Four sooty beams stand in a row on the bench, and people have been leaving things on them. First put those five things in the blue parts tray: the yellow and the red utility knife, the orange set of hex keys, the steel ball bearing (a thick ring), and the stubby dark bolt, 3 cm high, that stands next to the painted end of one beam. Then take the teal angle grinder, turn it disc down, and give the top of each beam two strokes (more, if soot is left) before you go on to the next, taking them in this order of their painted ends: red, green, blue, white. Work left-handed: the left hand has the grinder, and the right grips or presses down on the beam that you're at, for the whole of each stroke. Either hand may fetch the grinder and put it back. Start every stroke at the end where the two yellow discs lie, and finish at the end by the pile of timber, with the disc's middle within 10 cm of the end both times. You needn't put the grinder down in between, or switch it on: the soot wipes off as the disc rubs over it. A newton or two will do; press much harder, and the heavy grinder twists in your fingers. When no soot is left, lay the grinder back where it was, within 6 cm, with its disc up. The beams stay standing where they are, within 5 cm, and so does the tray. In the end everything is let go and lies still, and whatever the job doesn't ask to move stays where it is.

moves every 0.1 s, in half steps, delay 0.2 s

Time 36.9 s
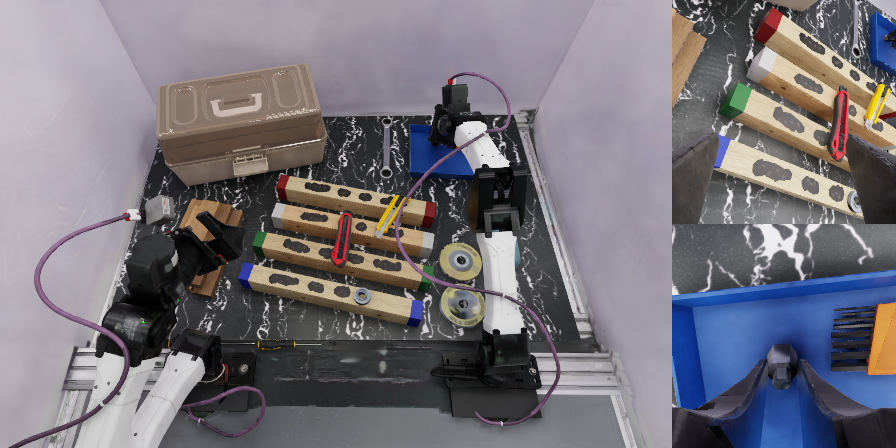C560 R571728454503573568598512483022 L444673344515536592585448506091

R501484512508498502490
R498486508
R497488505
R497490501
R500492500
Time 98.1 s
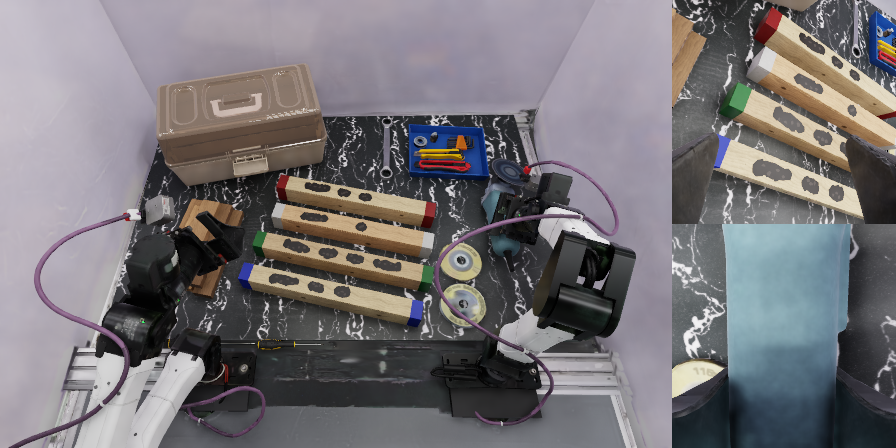C560 R599724373491585551596521481055 L444673344515536592585448506091

R469410542495516536490
R467408537491516538490
R467402532490516540490
R467396528487516543490
R465388524487516543490
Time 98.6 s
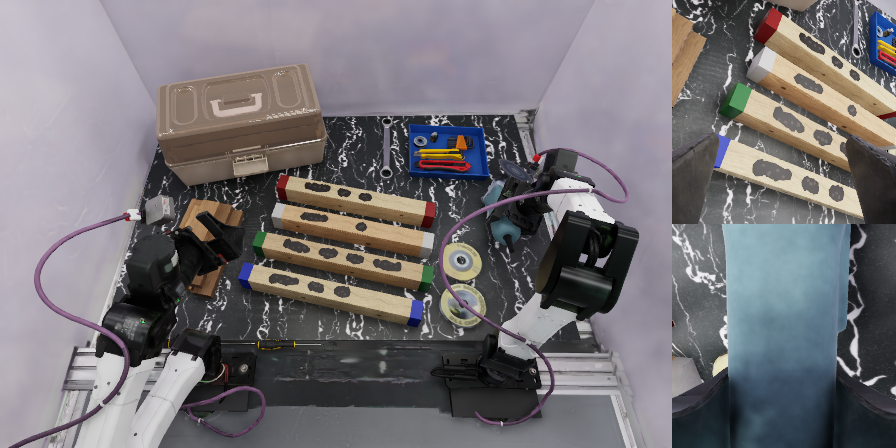C560 R598719376485591539589530466055 L444673344515536592585448506091

R466378523486518544490
R466370523489518542490
R467362523495518540490
R468370522500514534490
R467376519507512531490
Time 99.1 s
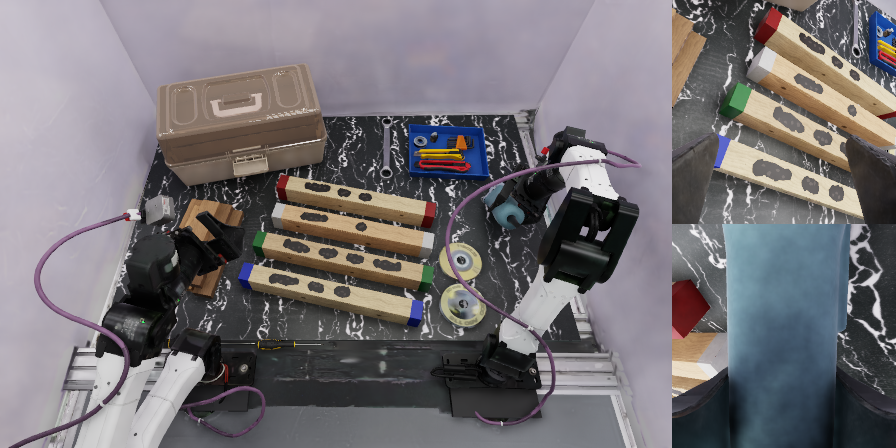C560 R597712378472594518577533446055 L444673344515536592585448506091

R468388517516508524490
R467396519524504519490
R467400519529502518490
R470402523530500516490
R469402524532500517490
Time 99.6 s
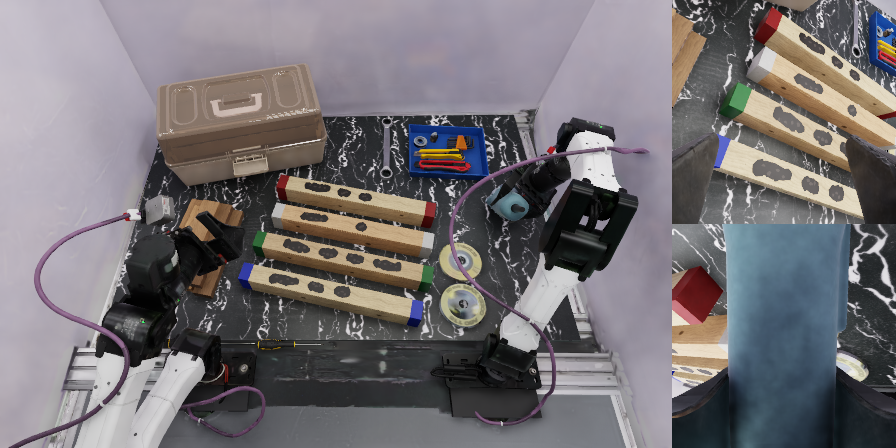C560 R597708378467594508571531437055 L444673344515536592585448506091

R469404524532500517490
R471408525532500517490
R473416526531500514490
R476426524530500511490
R480438517527498509490
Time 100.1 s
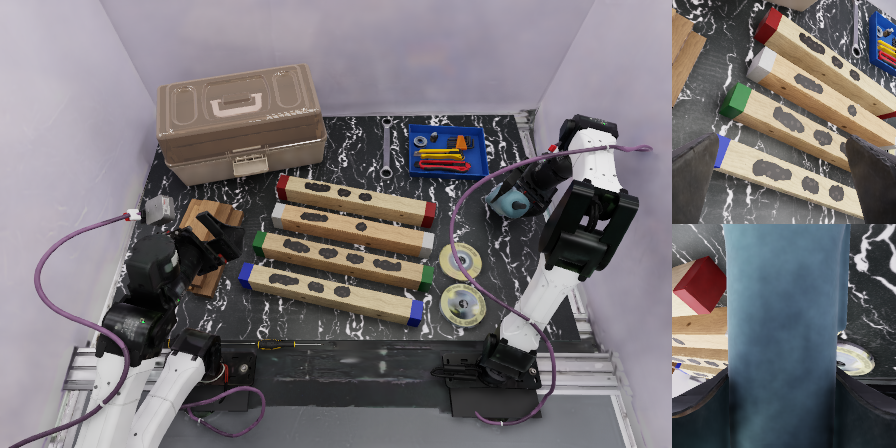C560 R596704378464593509569533436055 L444673344515536592585448506091

R481448510523498508490
R486462509518498505490
R491478509512498504490
R495496509505498503490
R500508509
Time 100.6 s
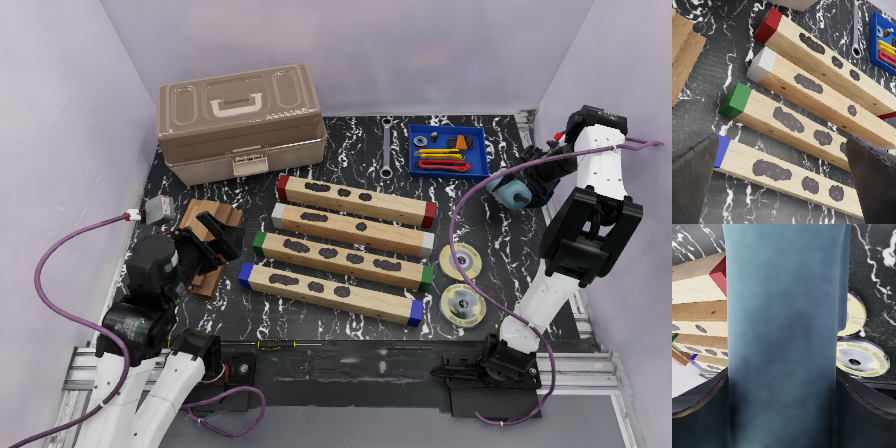C560 R594696380461590519568542440055 L444673344515536592585448506091

R503512508
R503512508
R503512508
R503512508
R503512508
R503512508
R505512507
R503512506
R503510504
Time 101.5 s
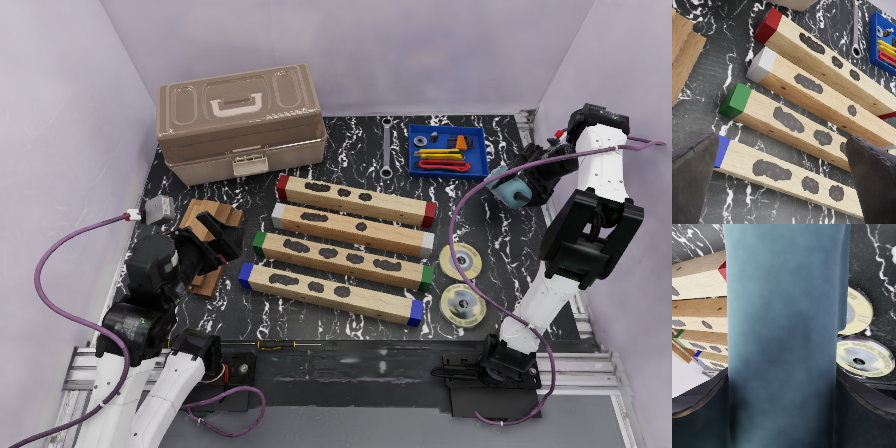C560 R593694380460589521567544441055 L444673344515536592585448506091

R501510503
R502508501
R503506499
hold
hold
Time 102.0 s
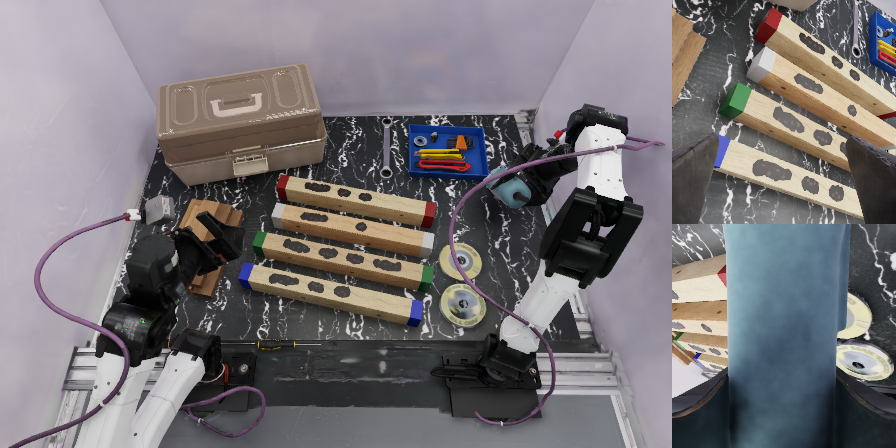C560 R593696381460589520568544441055 L444673344515536592585448506091

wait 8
R488492501499502502490 L503500506497498496500
R476488503497504505490 L508500511494498495500
R450478510492508511490 L516498526484496487500
R425466515488510519490 L524496540479492480500
R430468513489508517490 L521488534485492481500
R418466514486510522490 L524484535484492478500
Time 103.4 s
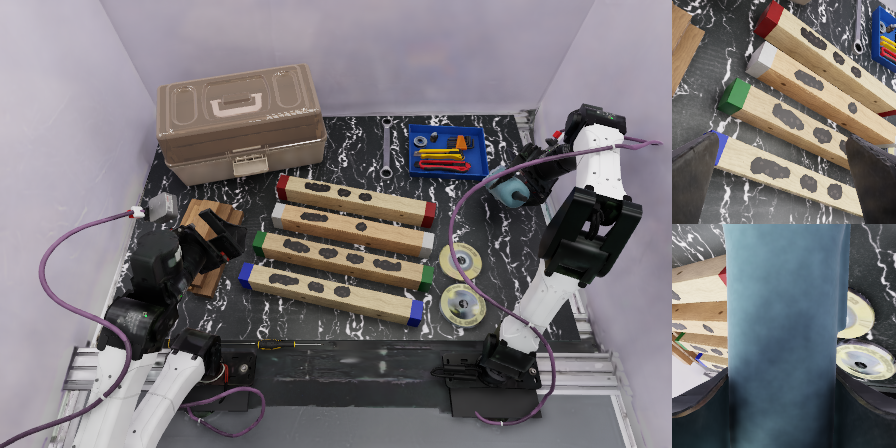C560 R592695382460589520567544439055 L445674346515541590584447510091

R414468513482514526490 L526476536486490475500
R417470513477516526490 L527470543485488472500
R409468513476518528490 L531478548479488471500
R401464516477518531490 L532482546478488468500
R402462514479518532490 L534478543478490468500
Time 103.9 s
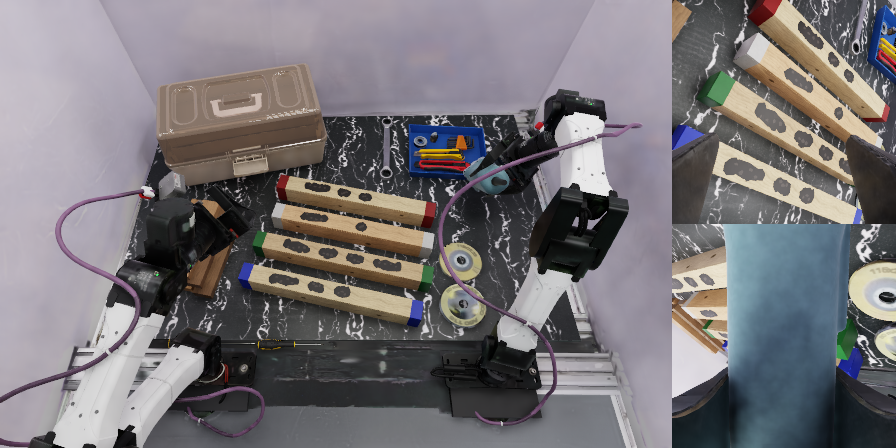C560 R580689385455587518562545436055 L449674352515551585578441521091

R398456514478518534490 L535478541478490468500
R397456516477518535490 L533480540477490467500
R400456518478518534490 L528484537476488469500
R399456519477516535490 L528488537473488470500
R398454518477516535490 L527486535471488469500
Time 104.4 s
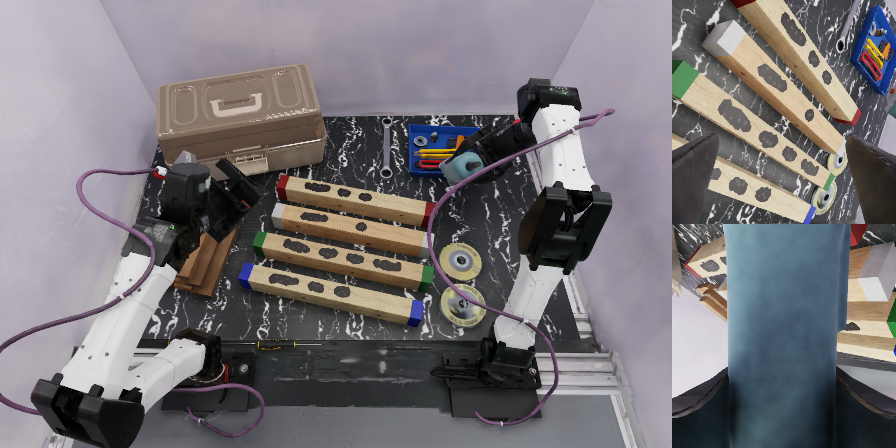C560 R563683389446583515551546428055 L456673363520562576566434536091

R400452518477516535490 L527486535473488470500
R398450518477516535490 L527488535471486469500
R395446519478516538490 L528492533469486468500
R398444521480516537490 L528490533470488471500
R398442523481514540490 L527490535470488471500
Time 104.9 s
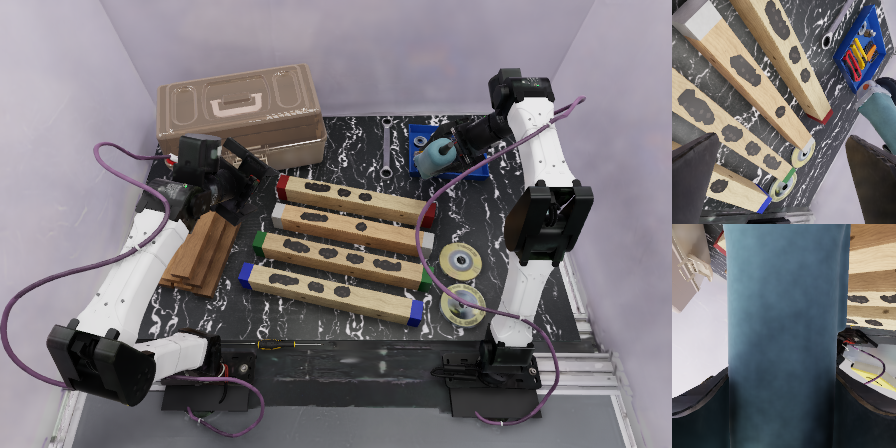C560 R548678393439578512541544420055 L462673372526570567553432551091

R396440526481514540490 L528490533468488470500
R398438530486514540490 L526488532468488470500
R397436532488514541490 L526490532468488470500
R396430531487512543490 L529490531467488469500
R397428532489512542490 L528492528467488472500
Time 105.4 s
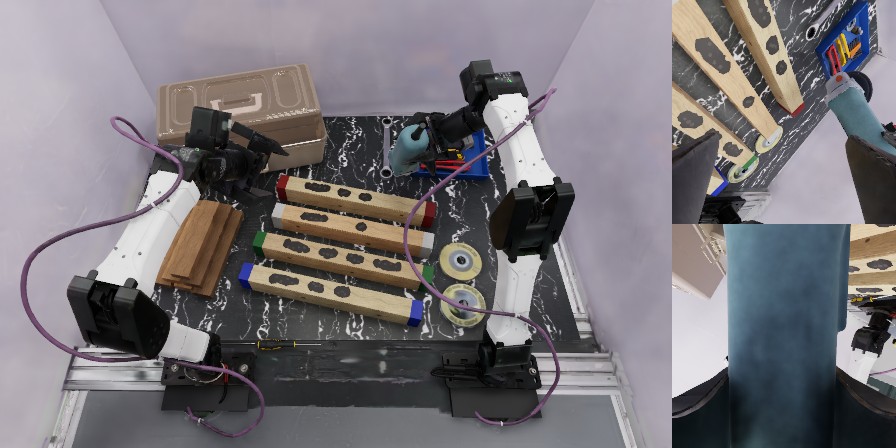C560 R532673396432572509529539412055 L468672381534575557539434564091

R394424534488512544490 L529490531466488471500
R392422534490512545490 L529490531464488470500
R397422532491510543490 L524490528466488471500
R397420532493510544490 L528492533461486466500
R399418533494508542490 L531492535456486463500
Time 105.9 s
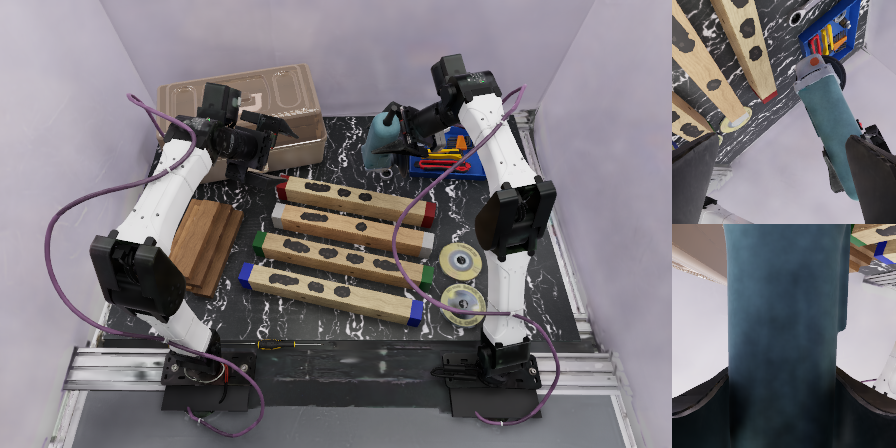C560 R517669399426566509516531406055 L474671391542578546525441576091

R422422529500506538490 L525490525464488470500
R437424526504504536490 L526492523464490470500
R453428521507502533490 L523492517465490472500
R461432518508500531490 L523484521466490471500
R467436516510498528490 L514490512471492478500
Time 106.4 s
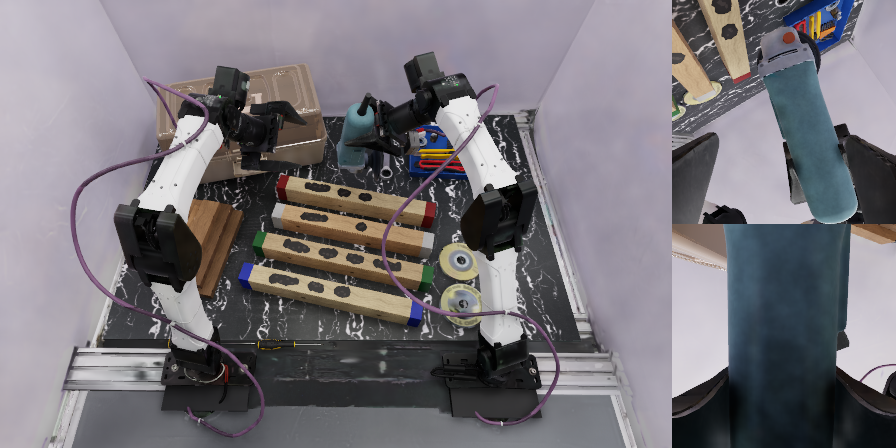C560 R504666402421561509507522403055 L480671399552577536512452587091

R470438514516496526490 L510496503472492481500
R469438511516494526490 L507494499473494483500
R471436507518492525490 L509488505477494483500
R471434507518492525490 L508490506479494484500
R471434507520492526490 L505496503476494485500
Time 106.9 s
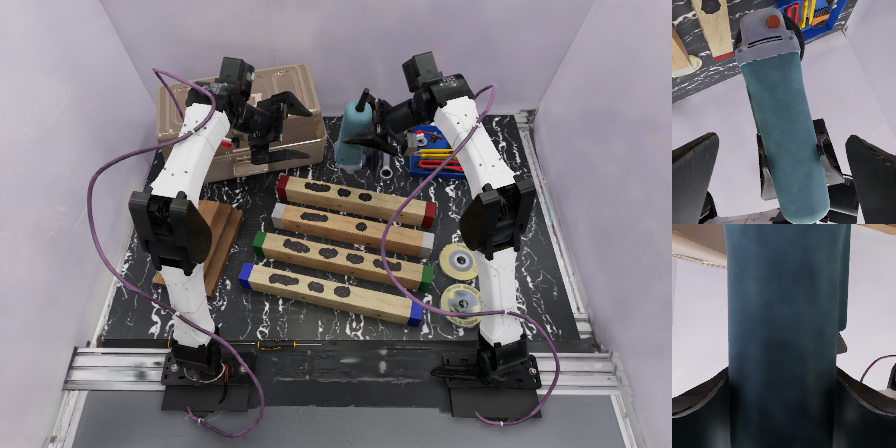C560 R503666404421560509503519402055 L484670404559575530504461592091

R474436507521492525490 L502496496480496487500
R477440506519492524490 L502494496481496488500
R482446504518492521490 L502496496481496488500
R487452502516492517490 L501494498481496488500
R493458501515492515490 L499494497485496490500
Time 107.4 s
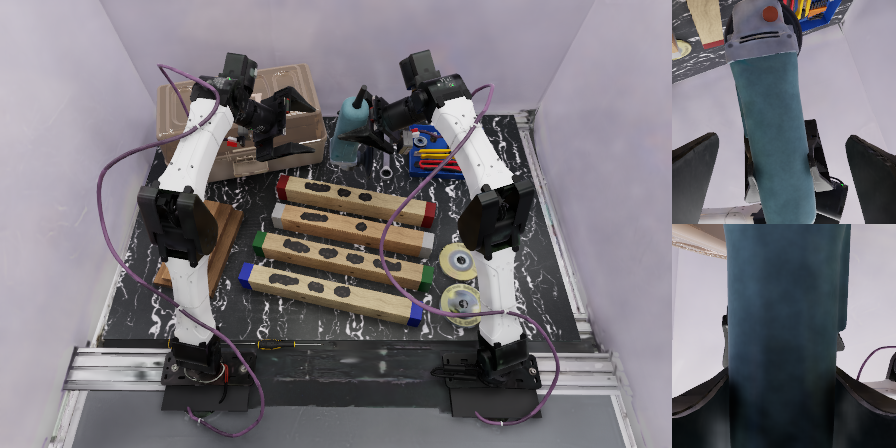C560 R501664404419557510502520402055 L485670407562574526500466594091

R495462497513492514490 L497496492486498493500
R495468497511492513490 L495496488488498493500
R496474495508492511490 L495496488489498494500
R497476494506492510490 L494496490489498494500
R495476493506492510490 L494496490489498494500
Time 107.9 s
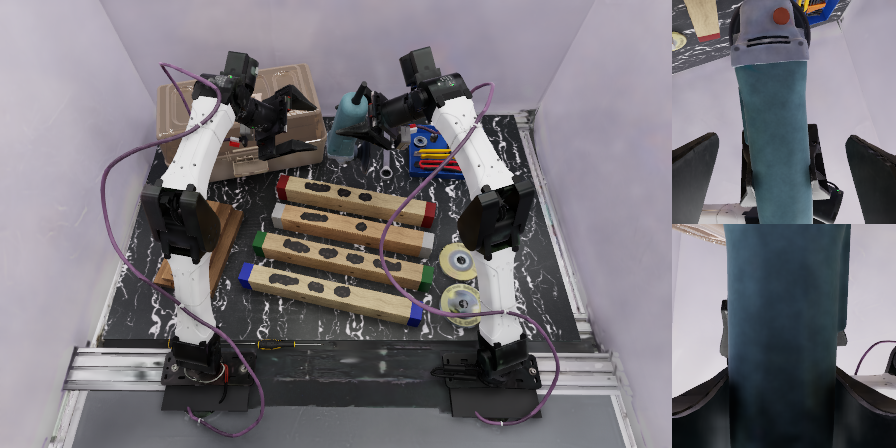C560 R500661405417555512501524403055 L486670408564573525498469595091

R495476493506492510490 L494496490491498495500
R493478492505492512490 L497496494493500496500
R493480492505492512490 L500496496
R493480492505492512490 L502498496
R493480492503492511490
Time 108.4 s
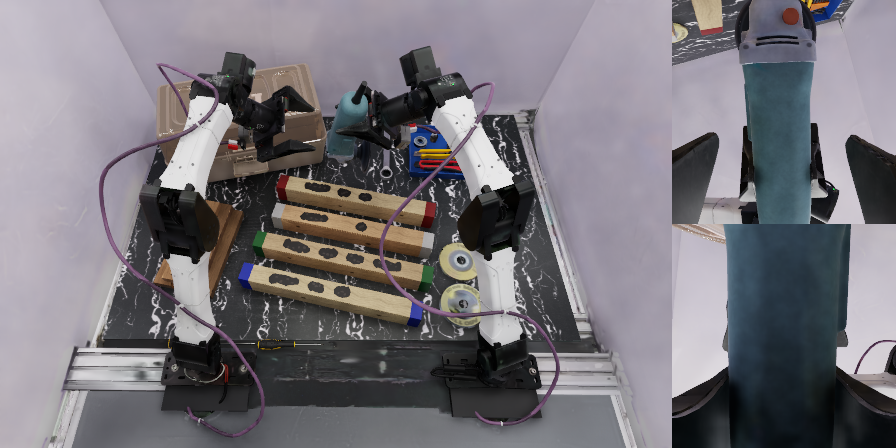C560 R500661405417554513501524403055 L485669407565572523497473596091

R493482492504492509490 L500504500
R493482492504492509490 L500504500
R493482492503492511490 L500504500
R495482493502494510490 L499504502
R493482492502494510490 L499504502
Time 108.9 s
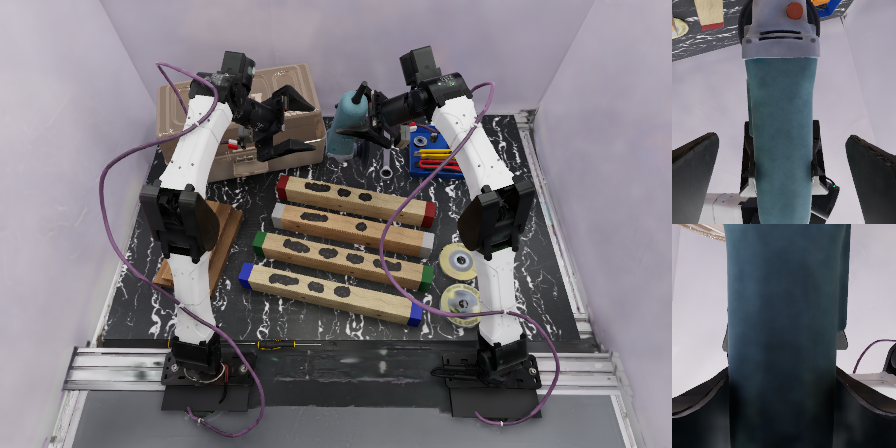C560 R500661405417554513502526403055 L486669407566572522497473596091

R493482492502494510490 L499504502
R493482492502494510490
R495482493502494510490
R493482492502494510490
R493480492503494511490
R493476492503494511490
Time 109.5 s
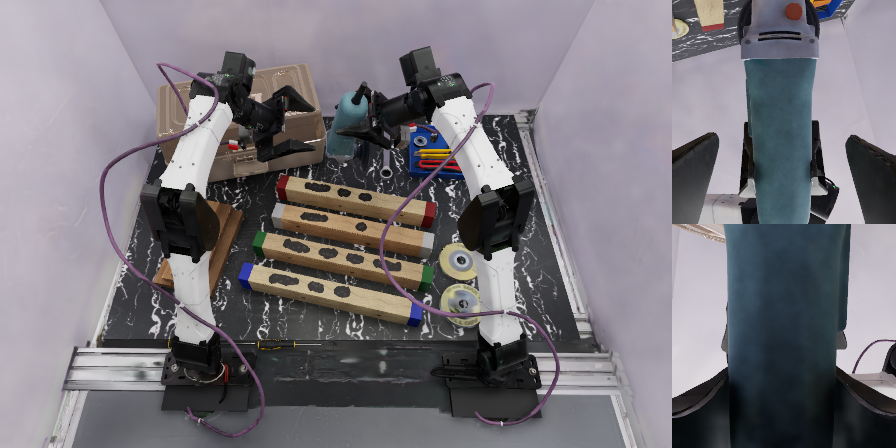C560 R500661405417554512502525403055 L486669407566572522497474596091

R495472493506494510490
R495464493508494511490
R493462492508494511490
R493462492508494511490
R496478495503496506490 L513502505503500499500
R498496499502498501490 L527506509502498496500
R498496499 L553516515501500494500
R498494499 L578528516498502490500
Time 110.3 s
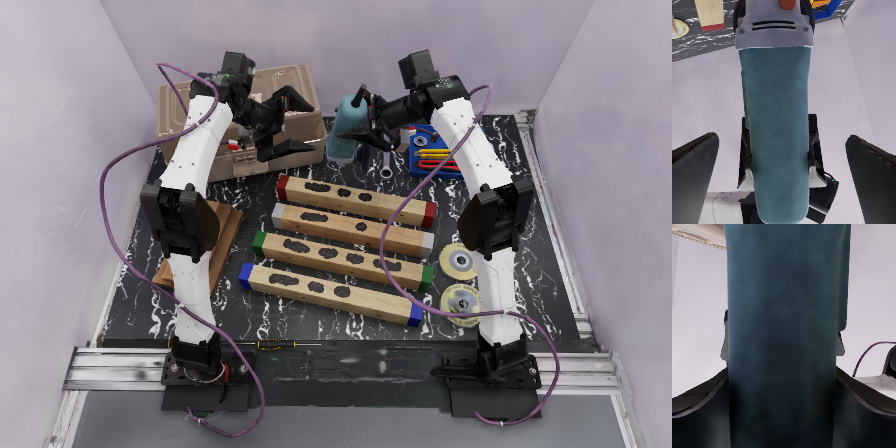C560 R500663405417555511502523403055 L486669407566572522497474596091

R498494499 L579532512497502492500
R498494499 L582538507495502493500
R498494499 L571532506495502493500
R498494499 L564524507495500493500
R498494499 L553522507497500494500
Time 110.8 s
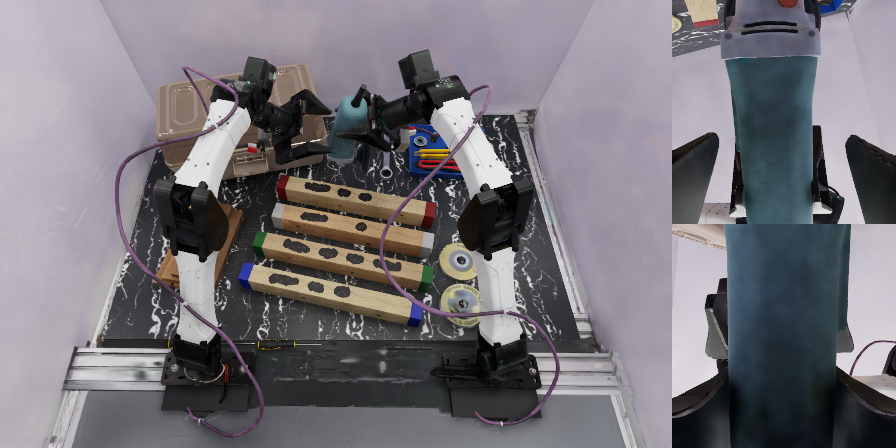C560 R500663405417555511502523403055 L496673409568570520497475597091

R498494499 L550518504
R498494499 L544510503
L540508501499500497500
L537512499
R499506502 L534514500
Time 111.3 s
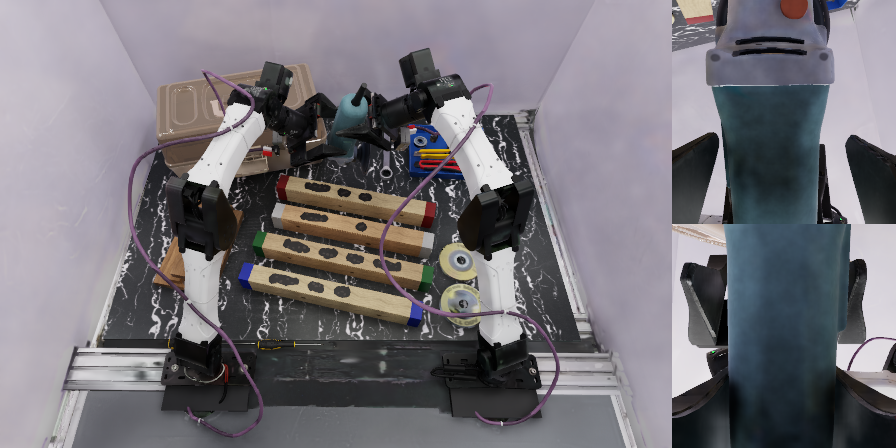C560 R500662405417555512502524403055 L503676410570569519497476597091

R499506502 L529506501
R499504502 L529502501501500498500
R497504501 L529502501
R497504501 L527500501
R497506501 L524496501
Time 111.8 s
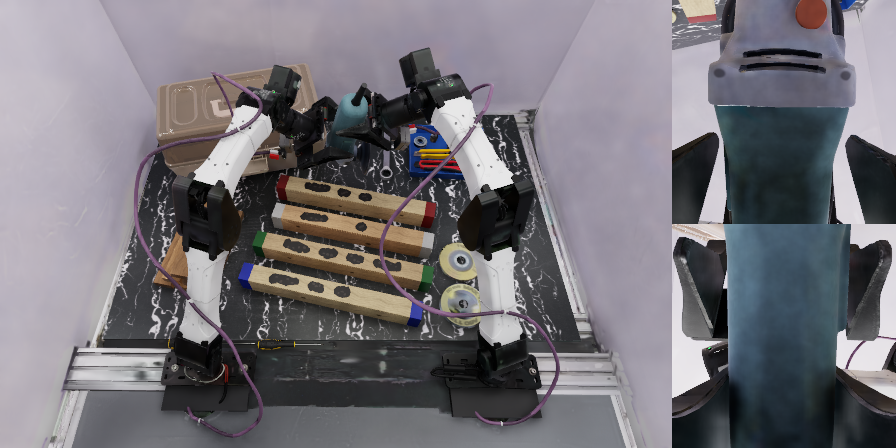C560 R500662405417554512502524403055 L507679409570569516498479598091

R499506502 L520488501
R497506501 L516488504
R499506502 L516488504
R499506502 L516488504
R499506502 L514490503
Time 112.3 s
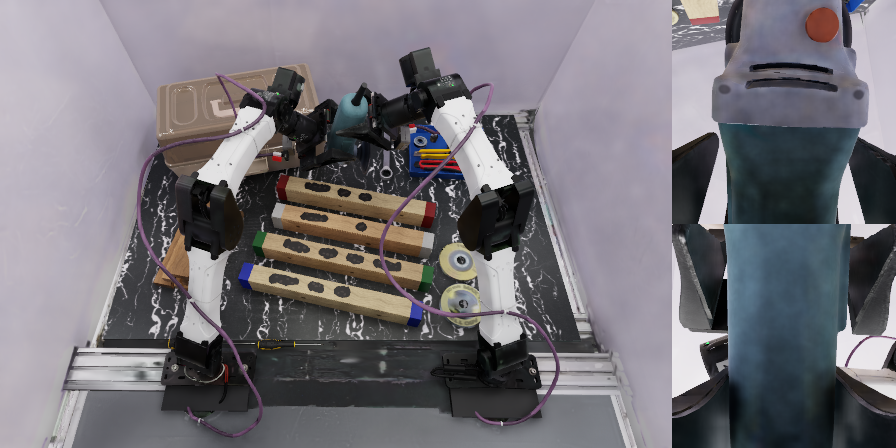C560 R500662405417554512502525403055 L508680409570569515498481598091

R498506499 L510492503
R498504499 L503496504
R497506501
R499504502
R498504499
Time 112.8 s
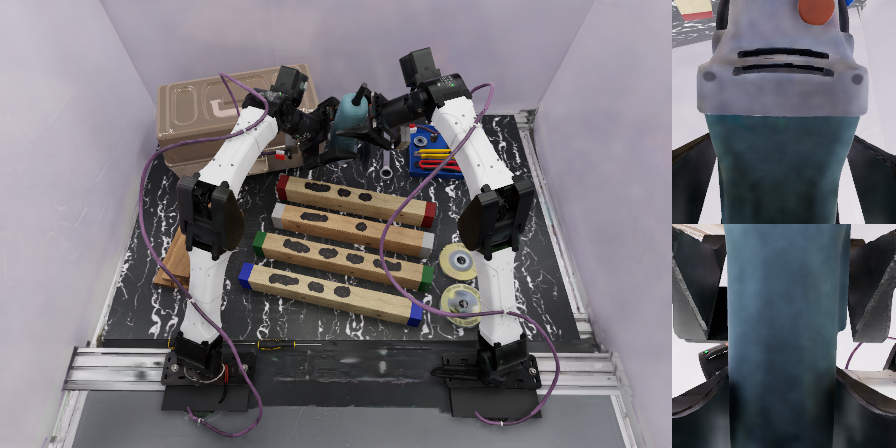C560 R500662405417554512502525403055 L510679409571569517497478598091

R500504500
R498504499
R498504499
R498504499
R498504499
R500504500
R498502499 L499496497
R498500499 L500490496502502501500
L502488496
L500492496
L499500493
L497508492
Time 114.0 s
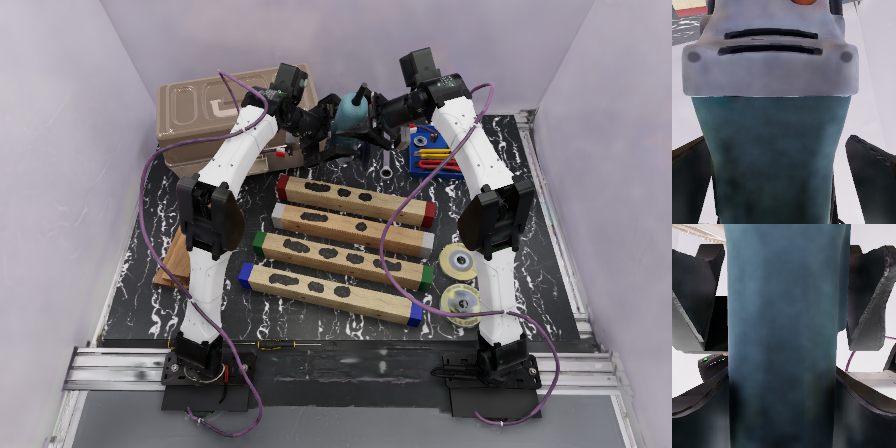C560 R500662405417554512502525403055 L510677410571568519497476597091

L497508494
L498508495
L498508495
L497506496
hold
hold
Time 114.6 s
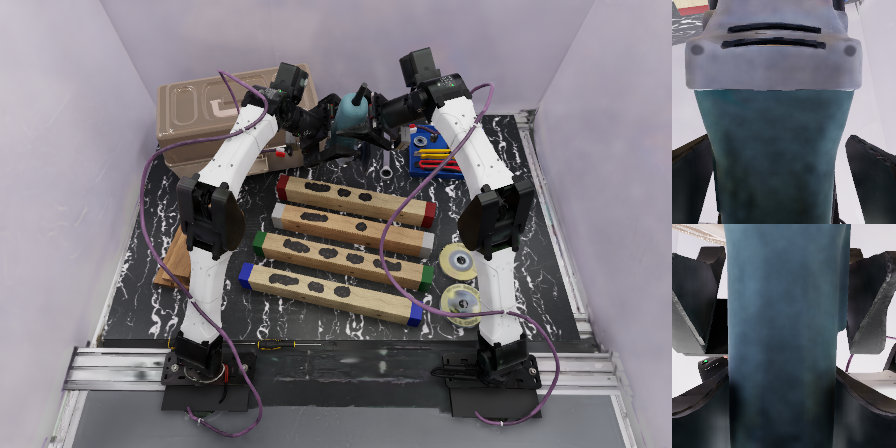C560 R500662405417555512502524403055 L510677409571568518497477597091

hold
hold
L500500500501500498460
R498498499 L500500500501500498460
L500500500501500498460
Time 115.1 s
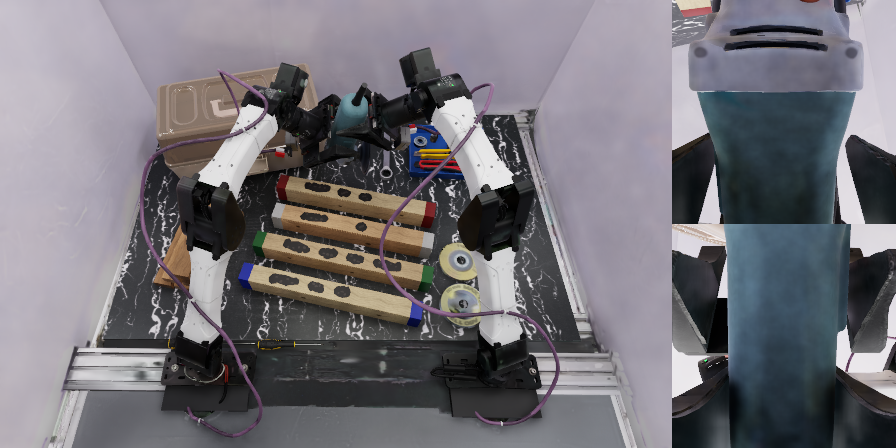C560 R500662405417555512502524403055 L510677409571569517498477597087

L501498503503498499460
L501500503503498499460
R496496498 L501498503503498499460
R497492496 L499494502
R496488495 L497490501
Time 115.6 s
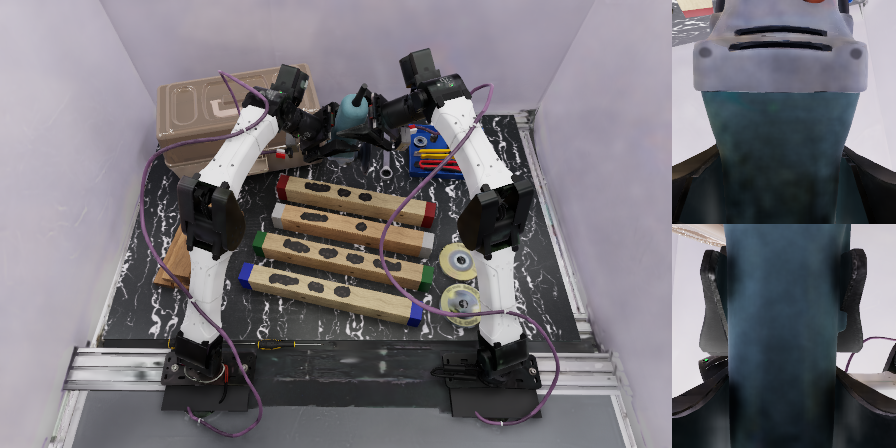C560 R500663405417555511503524403055 L510678409571568517498478598059

R496488495 L497488501
R496486495 L497488501
R496488495 L497488501
R497488496 L498488499
R497488496 L498488499
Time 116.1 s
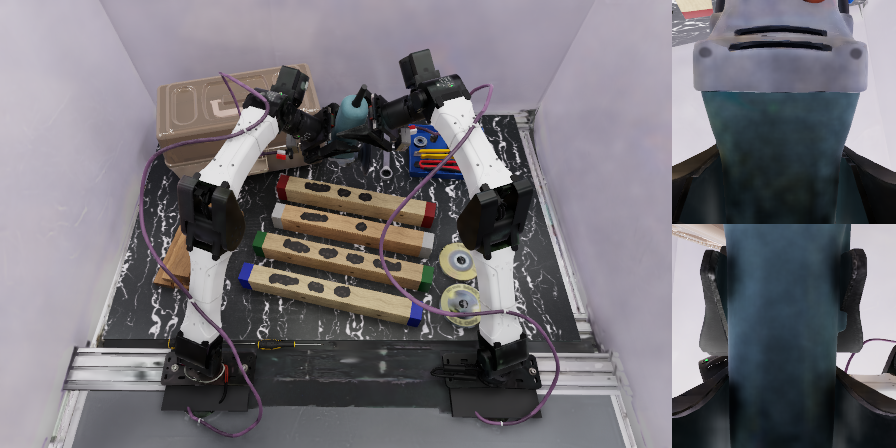C560 R500664406417555511503524403055 L510679409571568517498478598059

R497488496 L498488499
R497488496 L500490500
R497490496 L500490500
R497490496 L500490500
R499490497 L500490500
R499490497 L500490500
R499490497 L500492500
R499492497 L500492500
R499492497 L502492501
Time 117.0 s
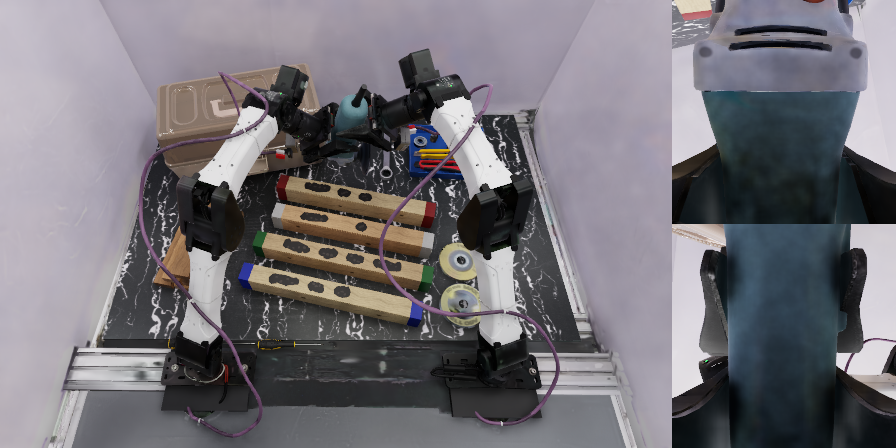C560 R500663405417555511503524403055 L510678409570569517498478597059

R499492497 L502492501
R499492497 L502494501
R499492497 L502494501
R499492497 L502494501
R499492497 L502494501
R499492497 L502494501
R499494497 L502494501
R501494498 L502496501
R500496500 L502496501
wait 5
R505526503490504493490 L508474502506504492490
R510548503485506485490 L512452502512506486490
R512564504481508481490 L517436502516508482490
R512568504479510480490 L517434502517508480490
R512570504479510480490 L517438502516508482490
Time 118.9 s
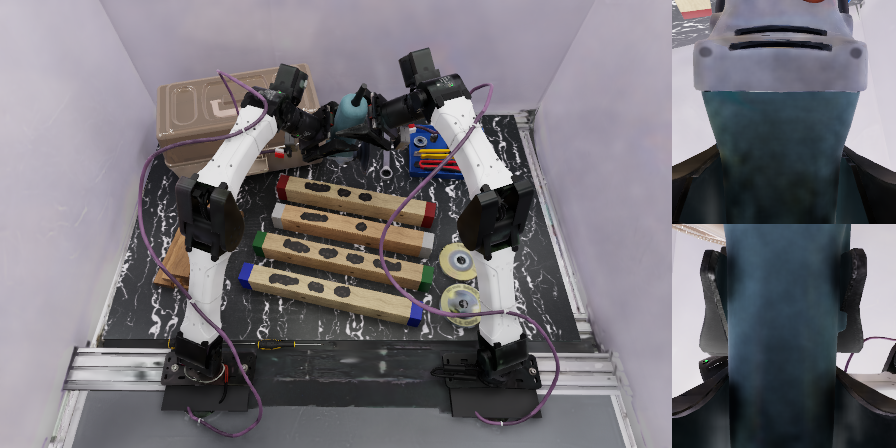C560 R500662405417554511503525403055 L510677409570569518498477597059

R512572504479510480490 L517440502516508482490
R512572504478508482490 L517440502516508482490
R512572504478508482490 L517440502516508482490
R512574504476508481490 L515442501516508483490
R512574504476508481490 L515442501514508482490
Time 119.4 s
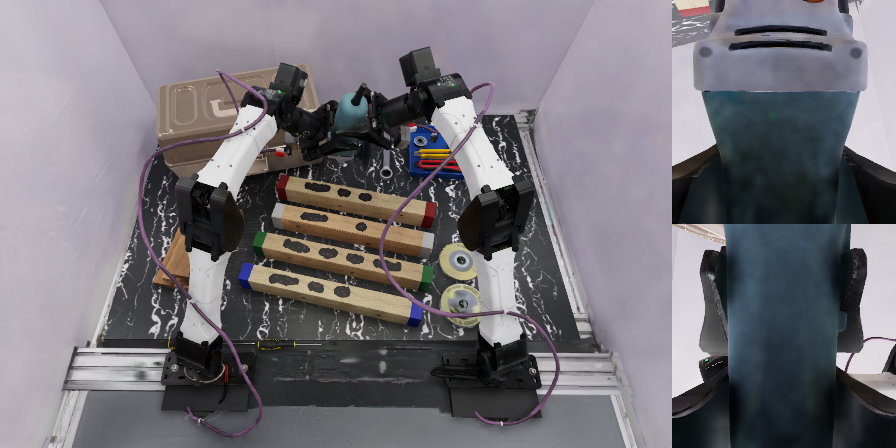C560 R500661405417554512503526403055 L510677409571568518498476597059

R512574504478508482490 L515444501514506482490
R512574504476508481490 L515448501513506484490
R512576504475508482490 L513450500513506484490
R510576503475508482490 L512454502512506486490
R510574503475508482490 L512454502512506486490
R510574503477506483490 L512454502512506486490
R510572503477506483490 L511454501512506486490
R510572503477506483490 L511456501512506486490
R510570503477506483490 L511456501512506486490
R508568502479506484490 L511456501512506486490
R508566502480504487490 L512456502512506486490
R508564502480504487490 L512458502512506486490
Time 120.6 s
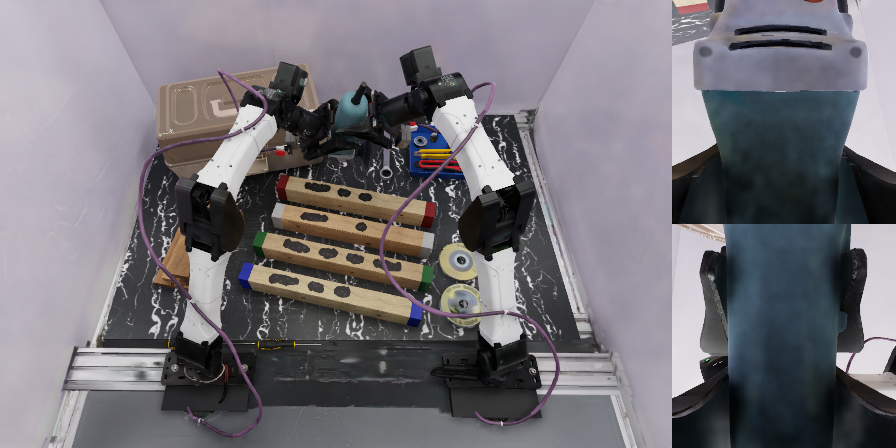C560 R500661405417555513502526404055 L510676409571568519498475597059

R508562502480504487490 L511458501512506486490
R506560501481504488490 L512458504512504486490
R504546500489500492490 L507470504509504491490
R502528501495498497490 L505480507508502493490
R498514499500496500490 L503486506507502495490
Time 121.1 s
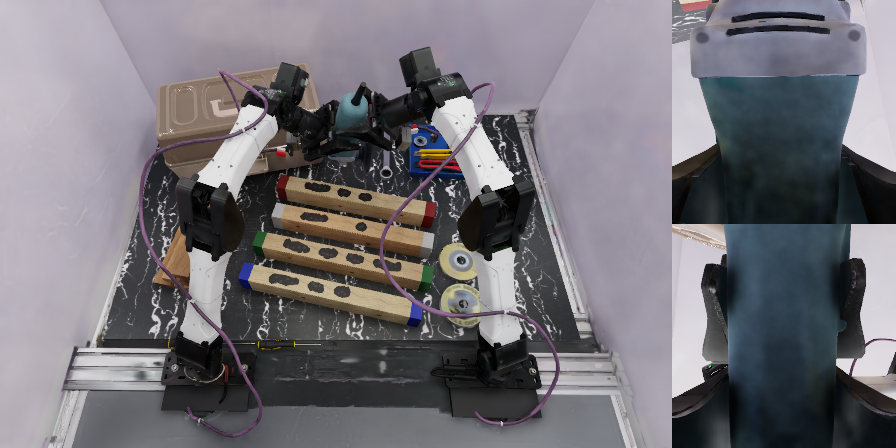C560 R500662405418556512501523403055 L511676408571568517499477597059

R498508499502496501490 L503492508506500497490
R496502498503494504490 L501496507505500498490
R496496498504494505490 L501502507504500500490
R494490499508494506490 L498508508504498502490
R494484499509492509490 L498514508501498503490
R494482499509492509490 L496516507
R494482499509492509490 L496514507
R494484499509492509490 L496514507
R494482499509492509490 L498514508
R494482499509492509490 L498514508
R494482499510492507490 L498514508
R496484500510494507490 L498514508
R496484500510494507490 L498514508
R496484500511494506490 L500512509
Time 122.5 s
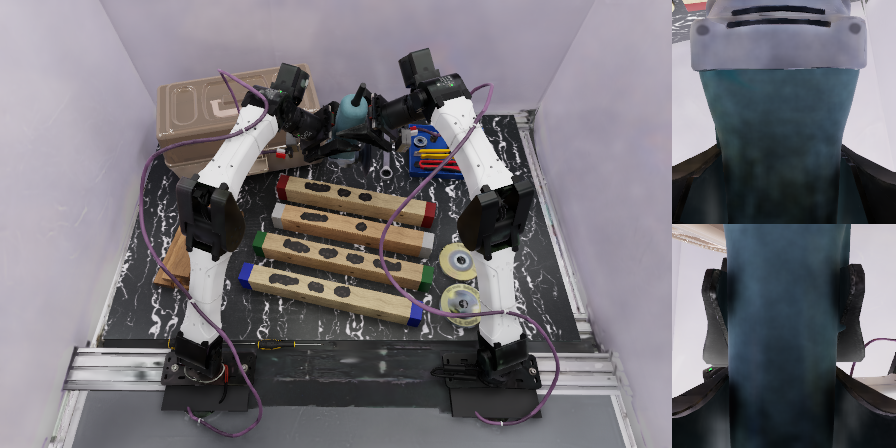C560 R500663405418556512501521402055 L511676408571568516499478598059

R496484498511494506490 L500510509
R496484498511494506490 L500510509
R496484498511494506490 L501510507
R496486498509494505490 L501510507
R496484498509494505490 L501510507
R499484497509496505490 L502506505
R499480497512496504490 L503502506
